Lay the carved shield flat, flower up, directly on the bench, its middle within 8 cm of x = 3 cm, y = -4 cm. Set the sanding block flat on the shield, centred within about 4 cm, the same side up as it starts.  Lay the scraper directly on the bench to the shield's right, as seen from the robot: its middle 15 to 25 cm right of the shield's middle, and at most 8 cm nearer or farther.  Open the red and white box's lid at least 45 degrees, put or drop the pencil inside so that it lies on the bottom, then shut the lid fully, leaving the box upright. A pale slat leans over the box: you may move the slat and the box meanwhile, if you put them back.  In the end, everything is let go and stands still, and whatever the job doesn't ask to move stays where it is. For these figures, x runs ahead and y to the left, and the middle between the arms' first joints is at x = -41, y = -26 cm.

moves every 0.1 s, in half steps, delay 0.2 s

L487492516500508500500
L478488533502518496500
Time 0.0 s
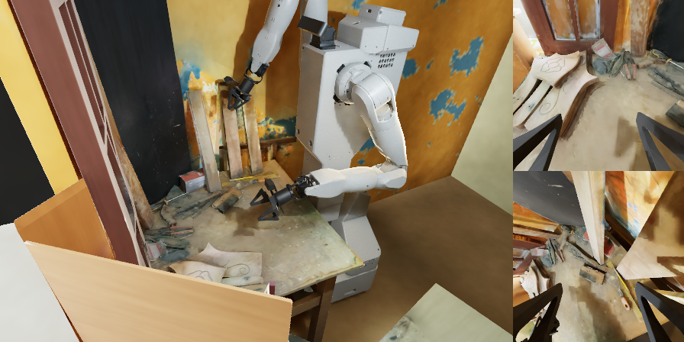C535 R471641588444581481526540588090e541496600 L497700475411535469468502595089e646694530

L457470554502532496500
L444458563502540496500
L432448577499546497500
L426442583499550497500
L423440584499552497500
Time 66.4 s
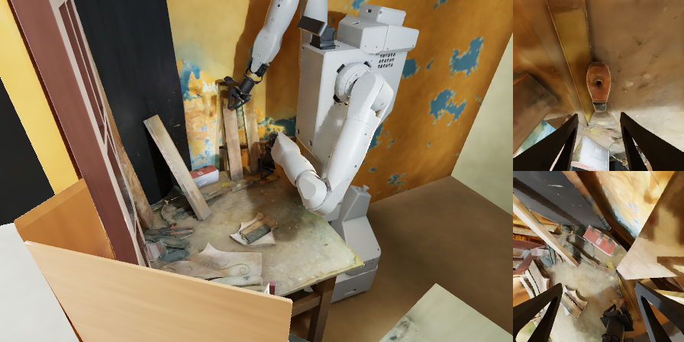C535 R471641588444580481526540588090e541496600 L505725568467594506512510401049e560675463

L493532505e521522516
L497530505
L495528502
L494516499500500500460
L498506499500500500460
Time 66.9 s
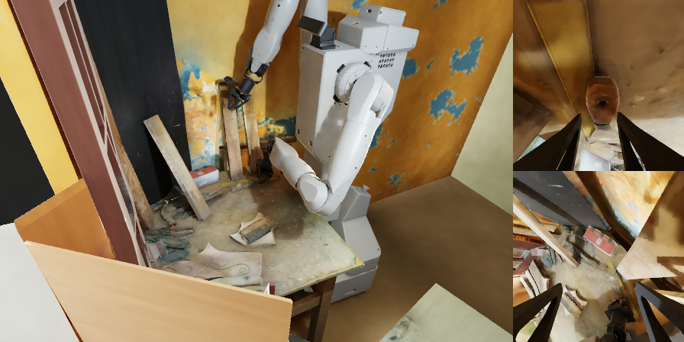C535 R471641588444580481526540588090e541496600 L503732570468595505512510401043e563679467

L498502499500500500473
L498502499500500500474
L498500499500500500474
L498502499500500500474
Le508506502
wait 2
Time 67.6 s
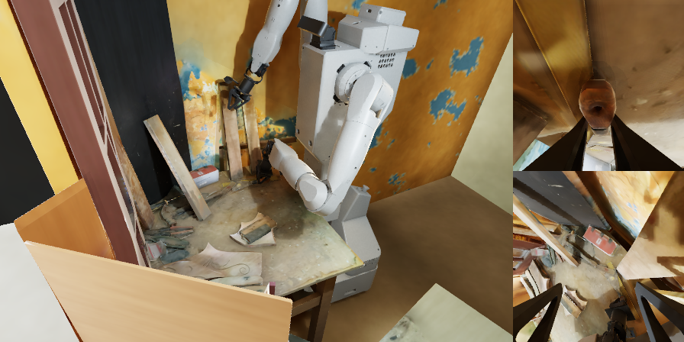C535 R471641588444580481526540588090e541496600 L503734570468595505512510401027e562679467

hold
hold
L498486499501498489490
L496472498502498479490
L491450500505500464490
L484438500506502455490
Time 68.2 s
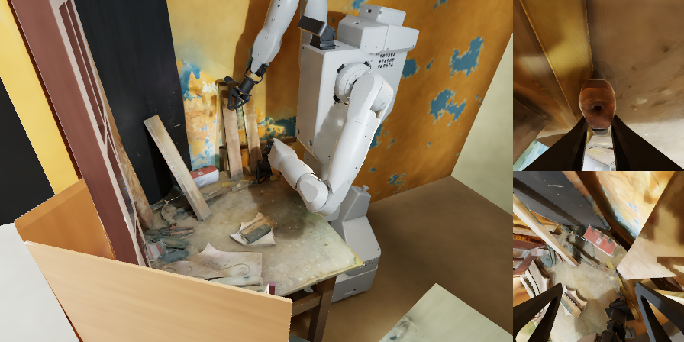C535 R471641588444580481526540588090e541496600 L503733570473596506513510401027e562679468

L475434500506500455490
L469440499504500459490e418448506
L490458502503502472490e430444490
L504464497501502482490e447446481
L522474498
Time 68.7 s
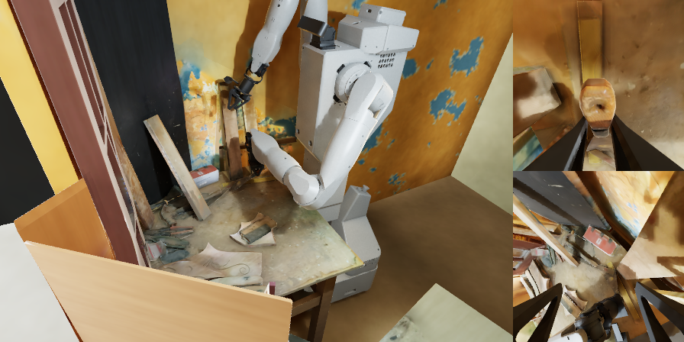C535 R471641588444580481526540588090e541496600 L501722570508599511517510402027e552675471

L537486499
L526502473494494511490e502468458
L497514437487486520490e505456439
L458518396481482531490
L435520379481478535490
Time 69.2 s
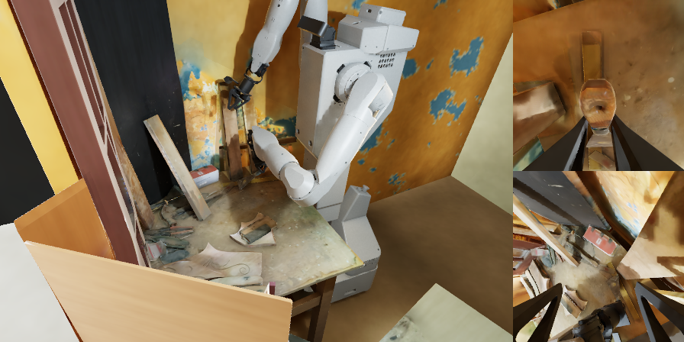C535 R471641588444580481526540588090e541496600 L507719569512599510518508402027e547667465

L455532394485484533490
L472536412489490528490
L483540430493494526490
L485540435496496525490
L491532450497498519490e559518479
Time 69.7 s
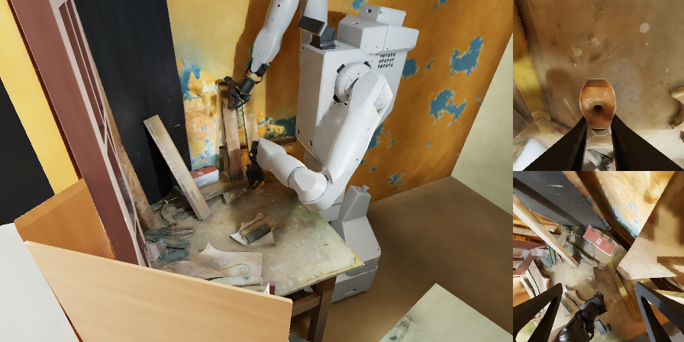C535 R471641588444580481526540588090e541496600 L495725546484599498529502404027e553660452

L498526458497498514490e554522488
L506518480
L511510497
hold
L496494500
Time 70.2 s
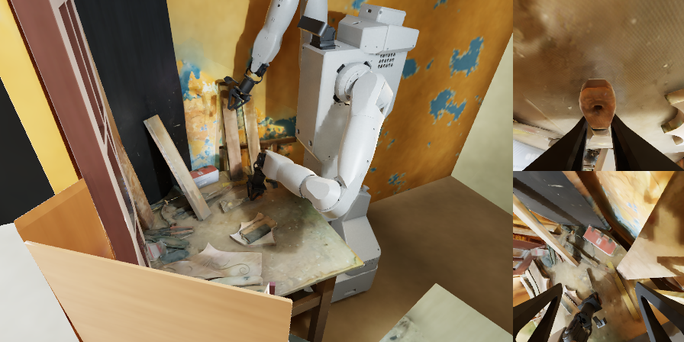C535 R471641588444580481526540588090e541496600 L493733535469595494530504405027e565663447

L497496501
L497496501
L499496502
L499496502
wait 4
L500512500
L502526501
L504532500
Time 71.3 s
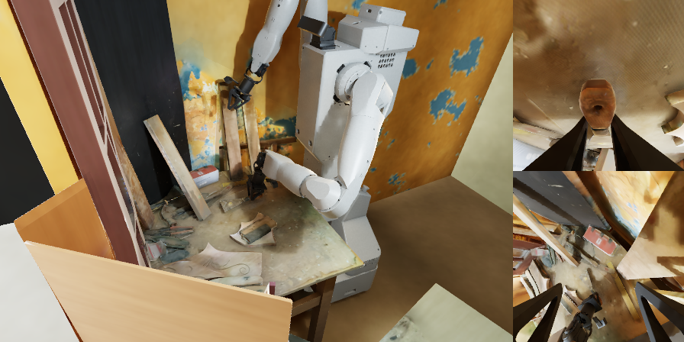C535 R471641588444580481526540588090e541496600 L493733535469595495530505405027e565663447

L505530498e520524513
L509528500e522528514
L512530502
L511522501500500496524
L503510499499500497524
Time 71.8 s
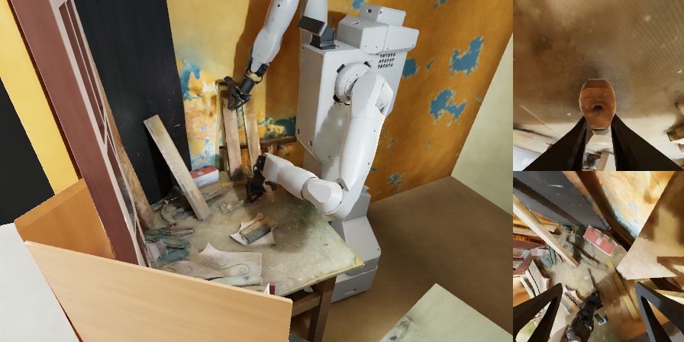C535 R471641588444580481526540588090e541496600 L492738535468595495531505405027e567667448

L501504498498500499521
L504504500500500500505
L504504500
L504506497
L504504497
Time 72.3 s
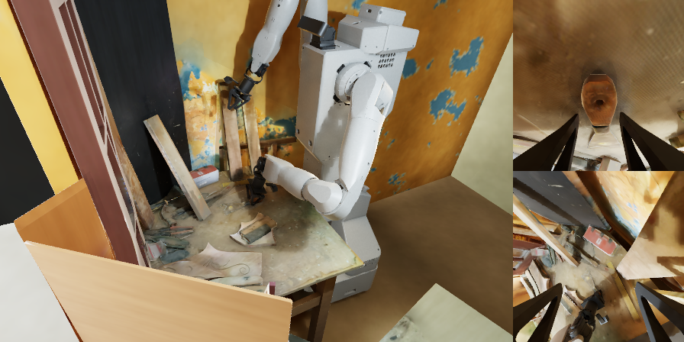C535 R471641588444580481526540588090e541496600 L493739536469595495530505405049e568667449

L504502497
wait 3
L502480501
L504458502
L498428499508492498500
L483406493514484499500
L459418483526470498506
L449440477539458496506e525498486
L444458472544452494508e532506490
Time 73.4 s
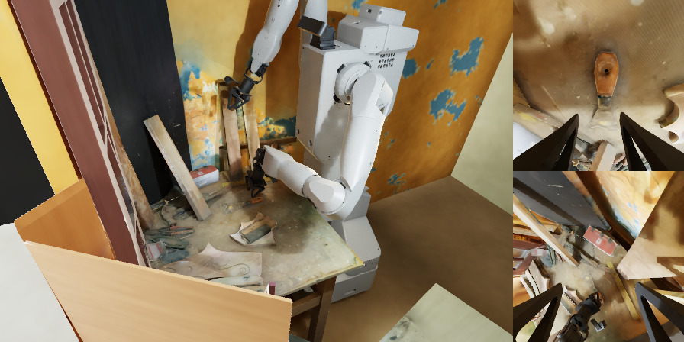C535 R471641588444580481526540588090e541496600 L491725537471596501538512408050e568665447

L456472472543452491505
L460474477544454490507
L453466477543454491505
L446464473542452493507
L447466476543452491505
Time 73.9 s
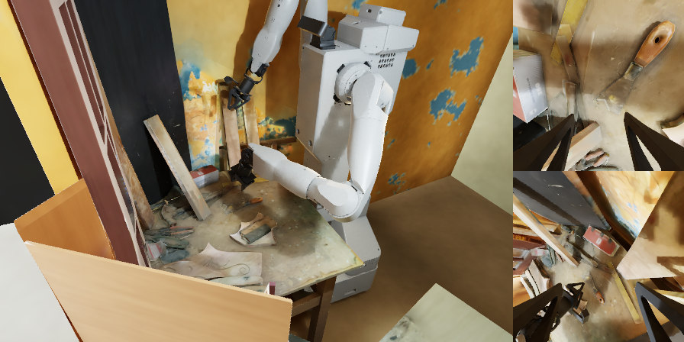C535 R471641588444580481526540588090e541496600 L477711532470591527571540442061e573665445

L451468478545454492507
L451468481545454492505
L451468485545454492507
L449466489546454491506
L449466489546454491508
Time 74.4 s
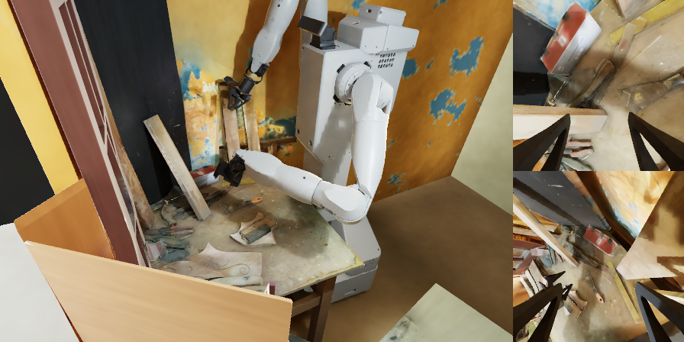C535 R471641588444580481526540588090e541496600 L461699525458578546587549496070e578670447

L448466488545454492505e508552561
L447466490547456493507e505556571
L450468496549456492505
L450468496548456492507
L450468496545458492505
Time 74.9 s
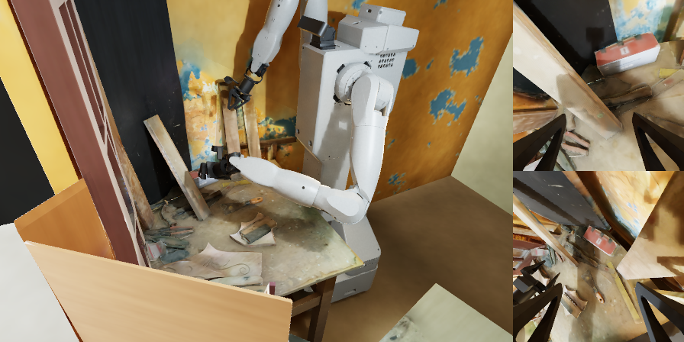C535 R471641588444580481526540588090e541496600 L446686518439559553579536551080e579680460

L457470500540464494506
L462474503534468496500
L473484504525478495500
L481490506518486496500
L491496504510494498500
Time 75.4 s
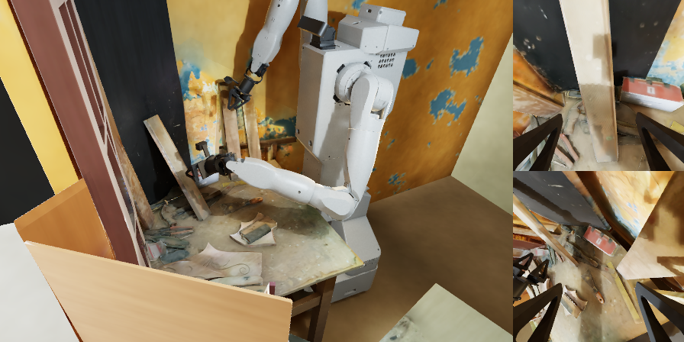C535 R471641588444580481526540588090e541496600 L434677515424545547556510582088e577691478

hold
hold
hold
hold
hold
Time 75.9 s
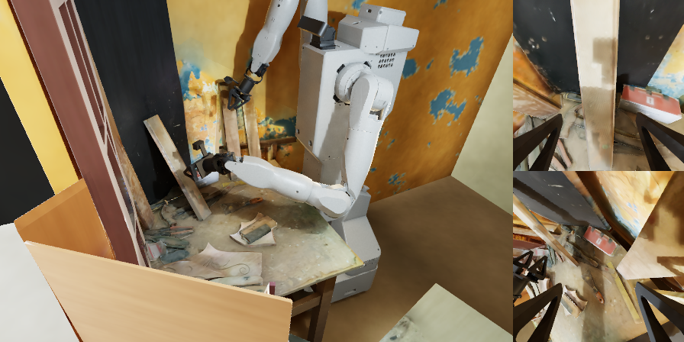C535 R471641588444580481526540588090e541496600 L432676516423543547553504585088e574692484

L485512508501498498500
L465522518
L452528526500498496500
L446522537
L451512528
L460510519
L467512519
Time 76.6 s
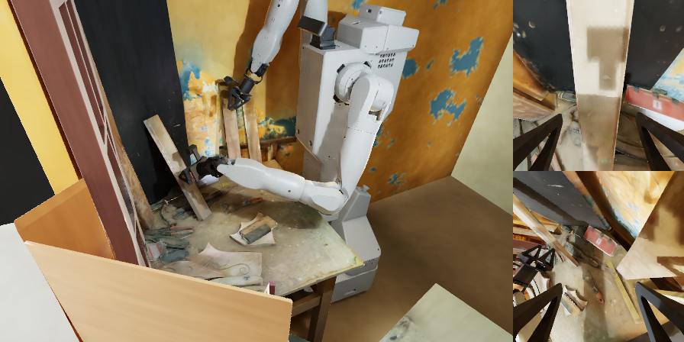C535 R471641588444580481526540588090e541496600 L424684520424546546552501586088e569692489

L468512517500500500500
L481504515500500500494
L490494506500500500494
L497494501499500502488
L497494501499500502488
